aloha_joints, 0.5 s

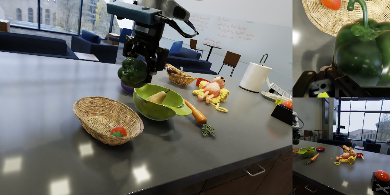R joints 2 3 38 -119 -3 123 108, 430 359 168, 2 -1 -100, 92 40 2, 73. Camera -6 574 314, 79 -47 -39, -41 -88 23
[0.040, 0.052, 0.668, -2.079, -0.049, 2.153, 1.886, 0.83]

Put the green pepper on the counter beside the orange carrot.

[-0.025, -0.105, 0.584, -2.204, 0.084, 2.129, 1.638, 0.38]
